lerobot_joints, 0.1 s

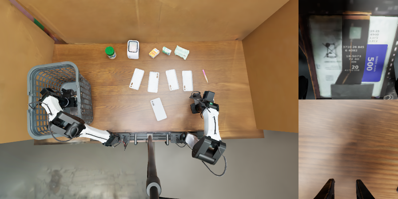R joints -20 82 46 -53 -3 -31, 220 -323 70, 7 1 -100, 18 -98 0, 24. L joints 53 122 94 -64 0 44, 247 563 62, -2 -2 -100, 10 -99 2, 95. Camera 141 1 1019, 15 0 -99, 0 -100 0
{"right_j1.pos": -20.2, "right_j2.pos": 81.9, "right_j3.pos": 46.5, "right_j4.pos": -53.0, "right_j5.pos": -2.9, "right_j6.pos": -31.5, "right_grip.pos": 25, "left_j1.pos": 52.8, "left_j2.pos": 122.3, "left_j3.pos": 94.2, "left_j4.pos": -63.6, "left_j5.pos": -0.1, "left_j6.pos": 44.5, "left_grip.pos": 100}

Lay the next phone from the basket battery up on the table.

{"right_j1.pos": -26.6, "right_j2.pos": 84.4, "right_j3.pos": 49.8, "right_j4.pos": -54.5, "right_j5.pos": -3.8, "right_j6.pos": -40.1, "right_grip.pos": 25, "left_j1.pos": 52.8, "left_j2.pos": 122.3, "left_j3.pos": 94.2, "left_j4.pos": -63.6, "left_j5.pos": -0.1, "left_j6.pos": 44.5, "left_grip.pos": 100}
